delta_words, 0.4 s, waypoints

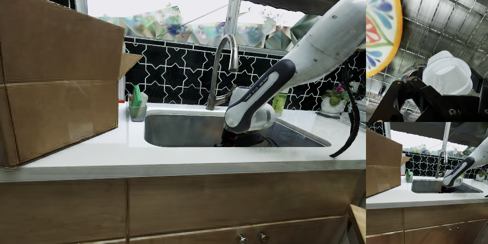R 222 407 698, -5 99 11, -85 1 -53, 75. Camera 489, 3 32 95, 100 -10 0

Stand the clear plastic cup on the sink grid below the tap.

R left 2 down 16 away 5 cw 1 tipleft 1 close 40
